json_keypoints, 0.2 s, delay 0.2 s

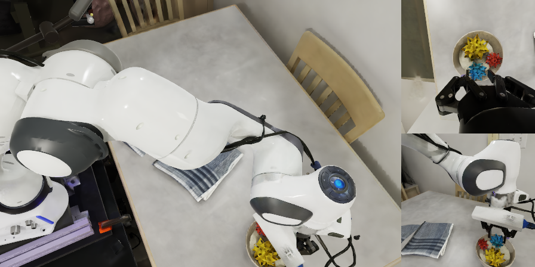R 579 -379 94, -2 0 -100, -6 100 1, 58. Camera 290 -465 931, 22 47 -85, 91 -42 0
{"arm": {"points": [582.2, -379.8, 214.0, 582.0, -418.3, 93.8, 577.0, -340.4, 94.2]}}

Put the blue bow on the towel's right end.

{"arm": {"points": [582.8, -380.1, 179.0, 586.6, -419.5, 59.1, 578.5, -341.4, 58.9]}}
